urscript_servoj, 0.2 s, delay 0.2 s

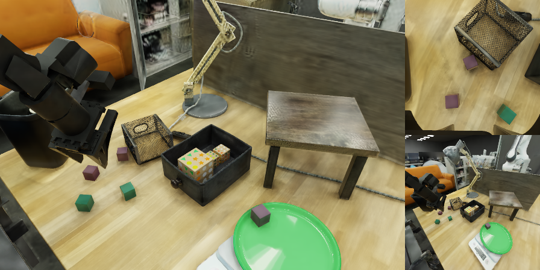R joints 6 96 45 -13 -7 -14, 317 41 88, 43 16 -89, 37 -93 1, 57. Camera 143 -405 468, 61 51 -60, 63 -78 -2
servoj([0.0967, 1.6672, 0.7915, -0.2291, -0.1249, -0.2493])
rq_move(59)

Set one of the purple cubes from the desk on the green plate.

servoj([0.2056, 1.5986, 0.6792, -0.1493, -0.1312, -0.2386])
rq_move(55)
